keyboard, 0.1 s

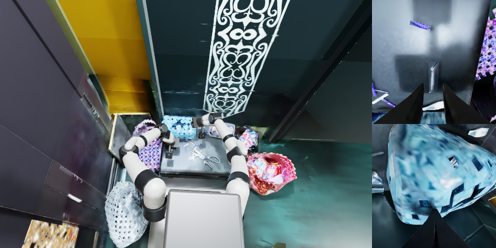R 39 1228 724, -56 77 30, -82 -45 -36, 0. L -95 1310 584, -1 100 0, -100 -1 9, 25. Camera 1340, 0 86 51, 100 0 0

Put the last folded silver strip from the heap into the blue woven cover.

L> f6 w1
